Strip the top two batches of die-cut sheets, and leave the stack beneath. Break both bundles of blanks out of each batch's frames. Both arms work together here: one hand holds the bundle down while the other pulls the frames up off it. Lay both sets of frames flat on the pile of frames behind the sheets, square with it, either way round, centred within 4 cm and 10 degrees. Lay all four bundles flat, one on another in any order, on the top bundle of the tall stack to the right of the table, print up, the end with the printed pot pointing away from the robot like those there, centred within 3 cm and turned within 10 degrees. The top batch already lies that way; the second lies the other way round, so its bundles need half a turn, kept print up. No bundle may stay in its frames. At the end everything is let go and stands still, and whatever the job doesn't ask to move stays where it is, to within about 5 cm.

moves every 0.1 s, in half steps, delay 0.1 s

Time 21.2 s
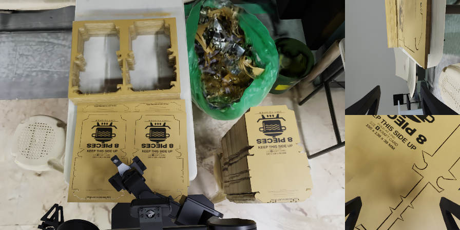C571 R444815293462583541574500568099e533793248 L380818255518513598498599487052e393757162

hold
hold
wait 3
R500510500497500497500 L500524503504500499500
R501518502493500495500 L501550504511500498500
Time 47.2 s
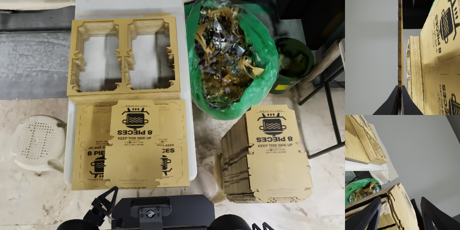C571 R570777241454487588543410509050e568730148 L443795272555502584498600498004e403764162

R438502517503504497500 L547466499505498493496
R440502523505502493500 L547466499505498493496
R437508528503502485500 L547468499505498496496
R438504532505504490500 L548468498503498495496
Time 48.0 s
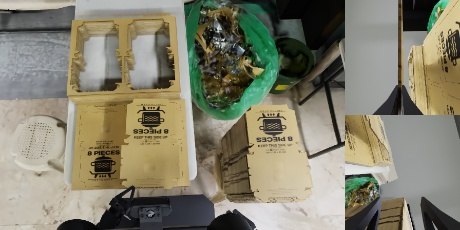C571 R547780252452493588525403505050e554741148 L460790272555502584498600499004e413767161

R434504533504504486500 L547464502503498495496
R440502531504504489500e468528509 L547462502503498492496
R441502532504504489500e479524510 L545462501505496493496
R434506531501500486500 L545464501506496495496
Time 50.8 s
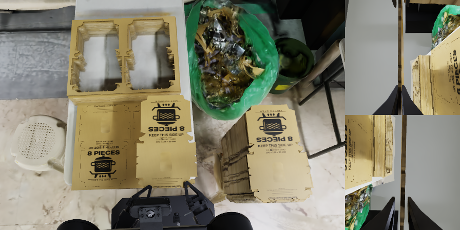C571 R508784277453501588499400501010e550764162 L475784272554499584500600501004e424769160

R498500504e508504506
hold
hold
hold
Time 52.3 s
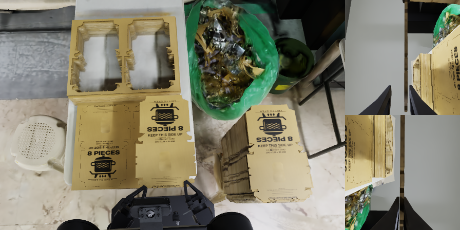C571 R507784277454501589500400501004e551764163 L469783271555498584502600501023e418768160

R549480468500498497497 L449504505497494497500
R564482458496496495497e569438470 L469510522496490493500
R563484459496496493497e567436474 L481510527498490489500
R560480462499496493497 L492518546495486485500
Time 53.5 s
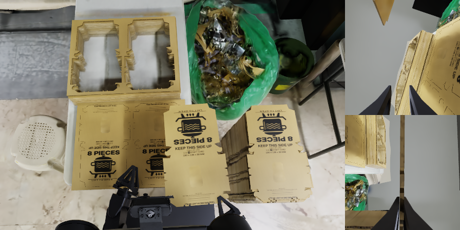C571 R538771262449497586503400499004e578737156 L459791293531495595532595494023e425780174

R568510487495498491497 L507518560493486480500e517532554
R577508494 L508522559490490479500
R574510497496500493497 L501522557490488482500
R572514498495500494497 L500514555491486481500e515524551
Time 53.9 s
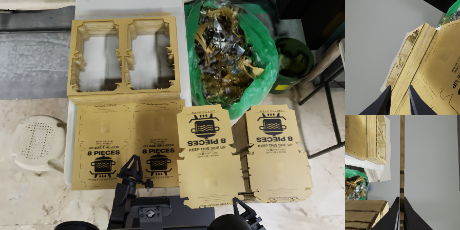C571 R551770262448498586502400499004e587729159 L460795304521497598545589492023e429786183

R579514500496502495497 L493518559489484478500e503524556
R579516503495502491497 L501516557491492484500
R579516503493502492497 L495516555490492482500
R582512503495500494497 L487518556486490478500
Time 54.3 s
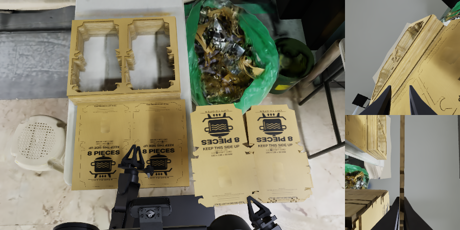C571 R563770263449498586503400500004e593726163 L458798315513503599558581490023e431790193

R579512506496500493497 L486514557487488479500e493516556
R580514505496502493497e519488516 L484508558489488481500e484516561
R585512503498502494497e515492514 L489512557487496485500
R583510508498504494497 L483516551486494483500
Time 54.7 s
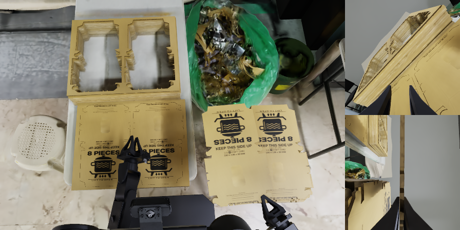C571 R576772264448499585503400501004e599723167 L456801325506512599571570487023e431793203

R583508513498502491497 L476512555487490482500
R586504513499502493497 L479514558486488481500e491508560
R584502515500504494497 L485510556487488479500e490506562
R584504515500504494497 L490510556488494484500
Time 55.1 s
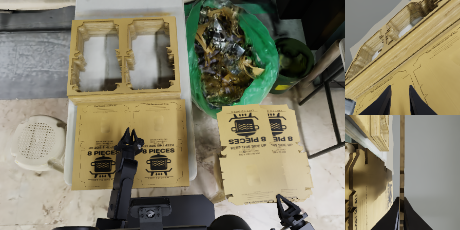C571 R590773265449500586503400502004e603721171 L451804335501522597581557486023e430794213

R584504515499502493497e515508521 L480518557483492480500
R578504514501504492497e512508516 L478516551486490483500
R578506517501506492497 L480510557484488482500e498500562
R578512517496502493497 L493520559476488473500e502498572
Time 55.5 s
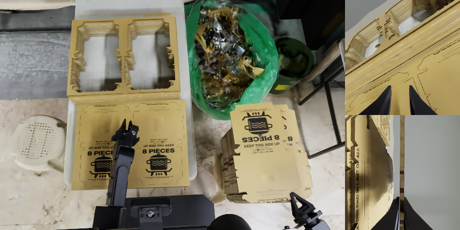C571 R602774267449501586502400502004e606722176 L446807344499533594588546485023e429795224

R581516520493502492497 L488518569478488477500
R577518518494504490497 L487518567478486477500
R552510511496506493497 L491524560473484475500
R528502505497504497497 L501524557472486474500e507484579
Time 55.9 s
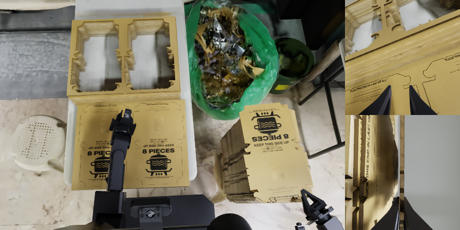C571 R614777270449506586499400506004e610724181 L442811356497549587595529487023e429794237

R513498500 L509512538486492483500e492488552
R511498501 L503510534488496492500
R514498501 L494520529481492487500
R514498501 L492520533483492486500
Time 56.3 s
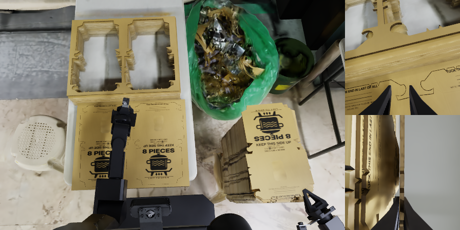C571 R615778270449506586499400507004e610724182 L443815363499561579598515490023e430792248

R511496501 L498500528494494490500e490488538
R508496501 L507504520492496491500e488488532
R506498500 L507514515488500495500
L494510521490496495500
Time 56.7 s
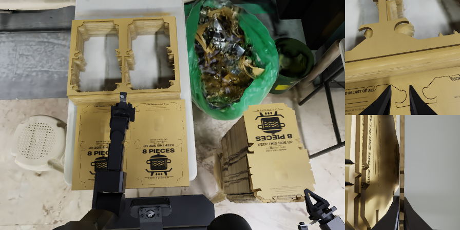C571 R616778270450507586498400507004e610724182 L442816367500567574600507493023e429789254

L496502522493494492500
L494506518492494491500
L502506517492496491500e487488527
L502504517493496492500e484486527
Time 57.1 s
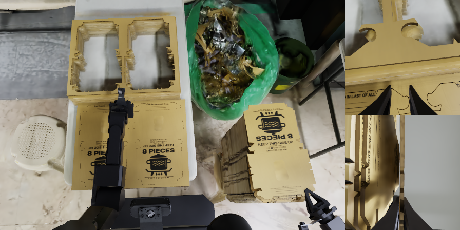C571 R616777270450507586498400507004e610723182 L441818370501571570600502497023e428788259

L498502513
L500502506
hold
hold
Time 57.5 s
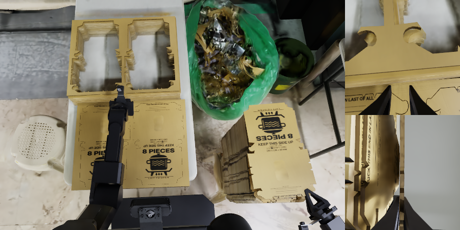C571 R616777270450507586498400507004e610723182 L441818372501573569600500498023e426786262

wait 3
L503498503
L503496503
L503496503
hold
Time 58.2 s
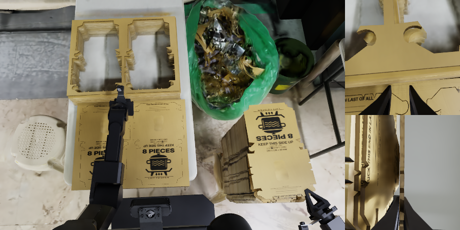C571 R616777270450507586498400507004e610723182 L441818372501573568600500498023e426786262

hold
hold
hold
R500500500499500498540 L508524501
R500500500497500497540 L516546500
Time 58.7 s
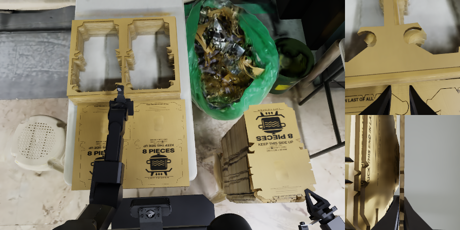C571 R616777270450507586498400507008e610723182 L441818372501572569600500498023e426786262

R497502500484500490537 L518558493
R496504498471498485517 L521552490
R491500492466496482506 L518540493
R493500495466498479500 L513534494e492496507
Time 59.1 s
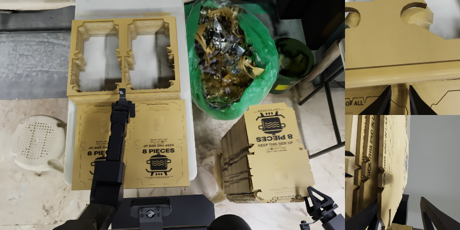C571 R617778271452521585490402519049e612716183 L441826372501572569600500498023e427786263

R496500483471496485500e490456479 L512532487e489500499
R503498473477496488500e480482464 L510538475493504504500
R521490460495504494500 L503536463494502502500
R527496437 L504538452493502501500
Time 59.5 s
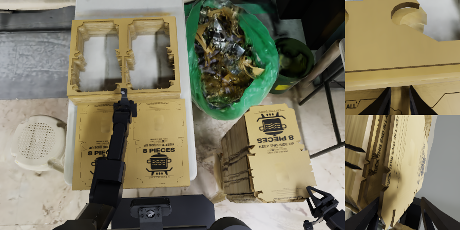C571 R618777270452542577479409536050e612707181 L443827373501571571600500499024e426786263

R515504437501516502500e446530428 L503540439493502501500
R502500448505526503500e430540413 L502540435493500501500
R459482474519530507500 L499540435491500502500
R431476499521528509500 L500540436491502502500e481516453
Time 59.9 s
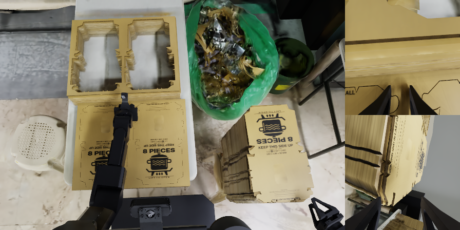C571 R619776260461539583483408535050e603711170 L444827368502570572600499499024e426788258

R436482502514514507500e436540444 L498540446491502502500e477510464
R434486496513516510500e423552442 L493540446491502505500
R440476504522530507500 L494540441490500503500
R436480500517520507500 L496538446491502502500
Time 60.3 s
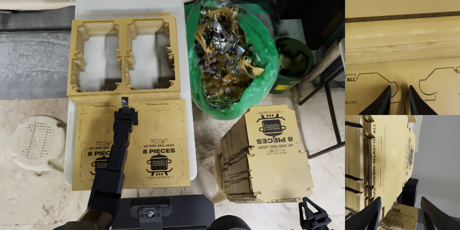C571 R609772261474528592492404527050e591718159 L445827363502570572600499499024e424789254

R433486499513518510500 L496538446491502502500
R429488503516526510500 L493538440490500503500
R432490498515520511500e416552464 L494538444490500503500
R429488500516518513500e410554469 L496538446491502502500e483508462
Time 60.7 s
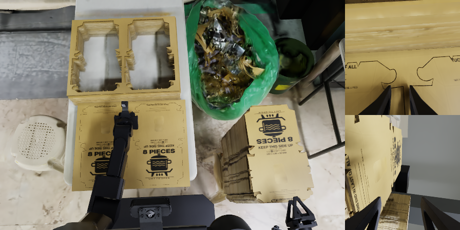C571 R599768262488517598498401517050e579724152 L445827359502570572600499499024e424791249

R431480506518526508500 L496538443491502502500e479508460
R433486502515520511500 L493538446490502503500
R433486502516518513500 L493538456490500503500
R440488504515522508500 L494538466491500502500
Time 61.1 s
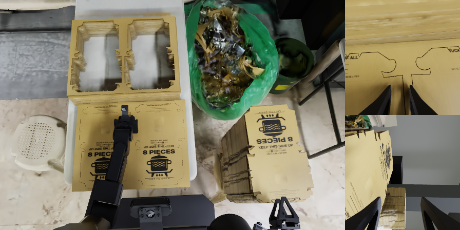C571 R588765262502507600504400507050e563732147 L445827355502570572600499498024e422791246

R436486502518522511500 L494538466491500502500
R457492502511512509500 L494538466490500503500
R467496505507510508500 L494538466490500503500
R470496502507512505500 L495538467491502502500
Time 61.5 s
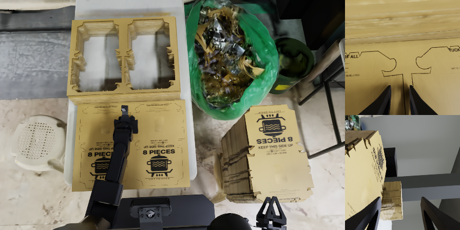C571 R580763263512499599508400498050e551738146 L445827355502570572600499499024e422791246

R464494502509512508500e467510499 L495538467491502502500
R470498502507510508500e486502499 L493538467490500503500
R470502502502504506500 L492538470490500503500
R476500500502506506500 L495538470490500501500e485500489
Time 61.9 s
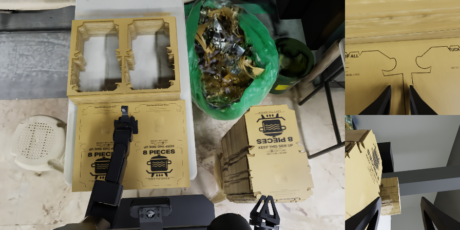C571 R575761264520494598509401492050e546740146 L445827354502569572600499499024e422792245

R477500498502508506500 L496538471490502501500e485500489
R479502497502508506500e495496497 L494538471490504503500
R482500500504506505500e510494499 L493538474490500503500
R480506501 L493538474490500503500
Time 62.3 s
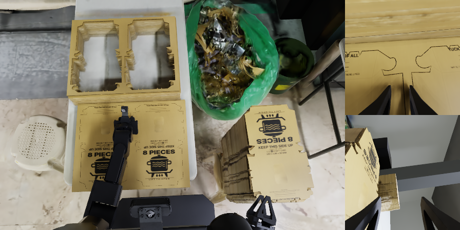C571 R573760263525491596510401488050e544741146 L445827354502569572600499498024e421791245

R489506499 L495538473490500503500
R492506497 L495538473490500503500
R492506497 L496538474490500501500
R492506497 L496538474490502501500
R492506497 L495538473490500503500
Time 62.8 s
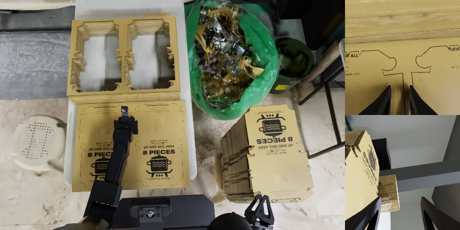C571 R572760264525491596510401488050e545741146 L445827354502569572600499499024e421791245

R496504498 L493538474490500503500
L495538473490500501500
L495538473490500501500
L493538474490500503500
L493538474490500503500
L495538473490500501500
R479514515500506516500 L497548469490500501500
R459528532498510531500 L494556466490500503500
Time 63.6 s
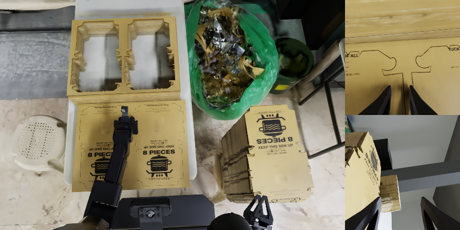C571 R571761264525493596512401490050e545741146 L445827354502569572600499498024e421791245

R446526544503510537500e492556528 L495560457489500502500
R447518549509512538500e500564534 L497564450487500503500
R442526550504506539500 L496564440484500503500
R445526553503508537500 L498566430483502502500
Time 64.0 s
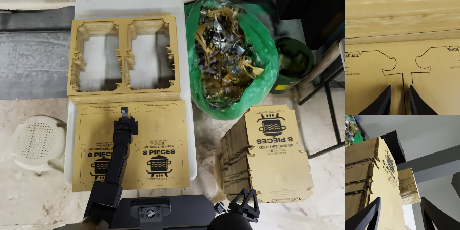C571 R561769270534504594535407491050e543749150 L445827354502567574600499499024e421792244

R448522550506512537500e489570549 L499566422484502503500
R447524549506514540500e493568551 L496566419484500503500
R441534551503506540500 L498566418481502503500
R447536551503506537500 L499566419481502503500
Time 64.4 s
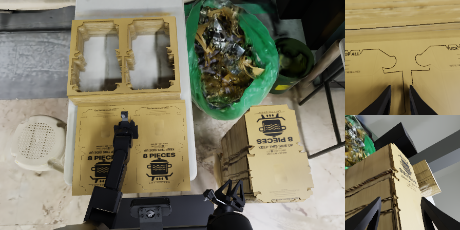C571 R551774279540513591557419486050e540761158 L446827349502566575600498499024e421793239

R447538549501512538500e477562559 L496566419483502504500
R444540548500512540500e484562564 L498566418483502504500
R436538555501504538500 L498566418481502503500
R445538550500508537500 L498566418481500503500
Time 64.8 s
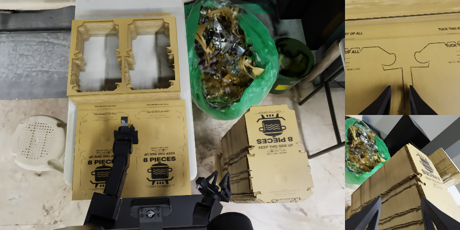C571 R542780286542523588573434482050e536771167 L446827344502566575600498498024e420793234

R465524533500508524500e495538549 L497566429481500503500e492502457
R482512518501504510500e534528537 L496566440481502503500e491500468
R471516530502498514500 L495564449480502504500
R475518527500502516500e514526541 L494566450481500503500e495500476
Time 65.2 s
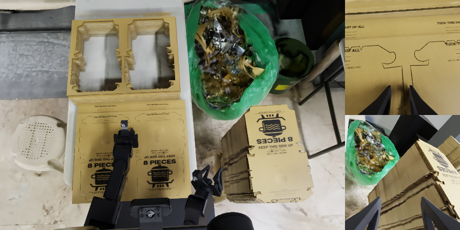C571 R536785291542530585582447478050e535778176 L446827340502566575600499499024e420794231

R459520538501506523500e494536558 L494564450481502503500
R469516529502500514500e509528545 L495566449481502503500e495500476
R484510522e523520536 L494564450481502503500e496500474
R475518527500502516500 L494566450481502503500
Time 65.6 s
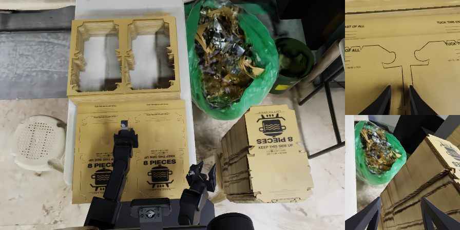C571 R531788295541535584587457475050e535783183 L446827339502566575600499499024e420794231

R456530544499506530500 L494566450481500503500
R460520540500506521500e495532565 L494566450481500503500e496500474
R456522538500508524500e501530568 L494566450481500503500
R471516530503498513500e520522551 L495566451481502503500e498500476
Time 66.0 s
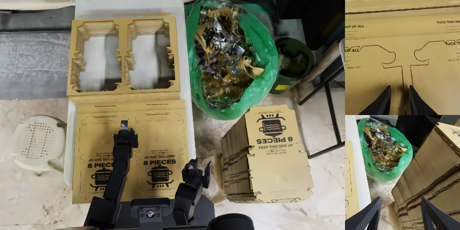C571 R526792299540543581591471470050e534787191 L446827339502566575600499499024e420794230

R465522538500502518500 L495566451481502503500
R454532542499506530500 L494564450481500503500
R444534554499510535500e474526580 L494564450481500503500
R442530550499510535500e481524585 L494566450481500503500
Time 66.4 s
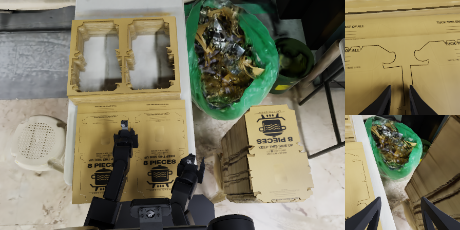C571 R521797303536548580593483469050e534790198 L446827339502566575600499499024e420794230

R445520550501504526500 L494566450481500503500
R463522534500504518500 L494566450481500503500
R476514524499504514500e508510549 L494566450481500503500
R481508524499504511500e518512558 L494564450481500503500
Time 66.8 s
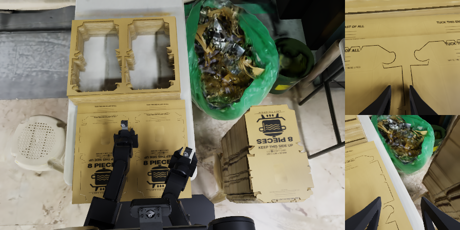C571 R512803310530557577592503461050e530793210 L446827339502566575600499499024e420794230

R476502534505498509500 L494564450481500503500
R485508526501502507500 L494566450481500503500
R483512517499502508500e512506542 L494566450481500503500
R484506522501502507500e519506550 L494564450481500503500
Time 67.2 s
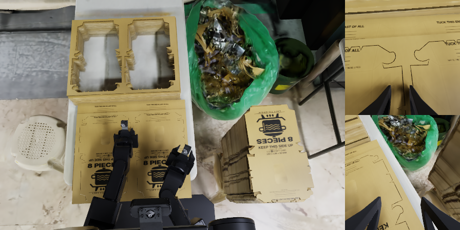C571 R508805312528559576591510459050e532794216 L446827339502566575600499499024e420794230

R482498528503496503500 L494564450481500503500
R490504522501502507500 L494566450481500503500
R490508516501502507500 L495564451481500503500
R493504517e517502541 L494566450481500503500
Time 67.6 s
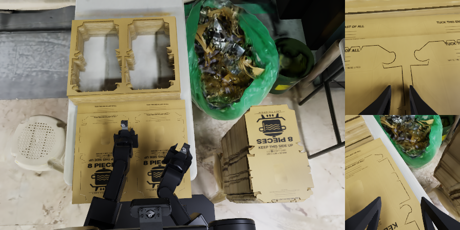C571 R506806314525560576590515459050e533795221 L446827339502566575600499499024e420794230

R499498517e520502541 L495566451481500503500
R497492521505496496500 L495566451481500503500
R501498510 L495564451481500503500
R499502508 L495566451481500503500
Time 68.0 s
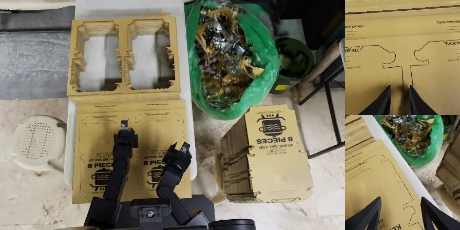C571 R505805315524560576589517458050e535795225 L446827339502566575600499499024e420794230

R499500508 L495566451481500503500
R499498508 L495566451481500503500
R499496508 L497566450481500503500
R500498506 L495566451481500503500
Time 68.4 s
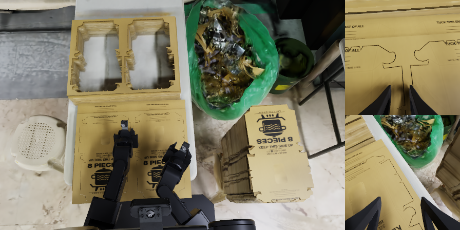C571 R505806316525560576589516458050e535795225 L446827339502566575600499499024e420794230

L497566450481502503500
L497566450481500503500
L494566450481500503500
R485504495496492498540 L496542453481500503500
R471506488495484497540 L495518454481500503500
